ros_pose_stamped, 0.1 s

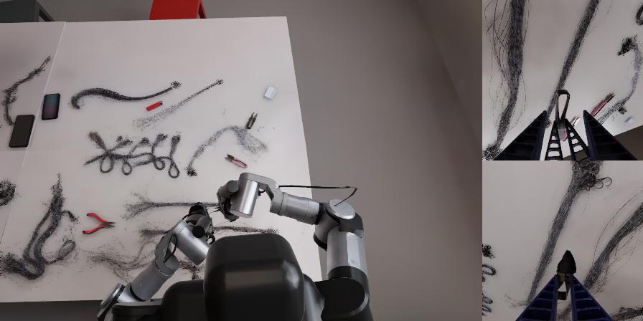R 365 47 91, 17 25 -95, -94 -26 -24, 15. L 344 98 113, 48 -7 -87, 85 29 45, 44. Camera 46 -11 1259, 39 -2 -92, -9 -100 -1
right_pose: {position: {x: 0.3655, y: 0.0474, z: 0.0913}, orientation: {x: -0.795, y: 0.587, z: 0.005, w: 0.152}}
right_gripper: {position: 0.0155}
left_pose: {position: {x: 0.3442, y: 0.0982, z: 0.1131}, orientation: {x: 0.584, y: 0.772, z: 0.123, w: 0.220}}
left_gripper: {position: 0.0445}

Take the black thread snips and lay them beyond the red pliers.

right_pose: {position: {x: 0.3653, y: 0.0475, z: 0.0912}, orientation: {x: -0.795, y: 0.587, z: 0.005, w: 0.152}}
right_gripper: {position: 0.0000}
left_pose: {position: {x: 0.3424, y: 0.0979, z: 0.1125}, orientation: {x: 0.584, y: 0.773, z: 0.122, w: 0.219}}
left_gripper: {position: 0.0441}
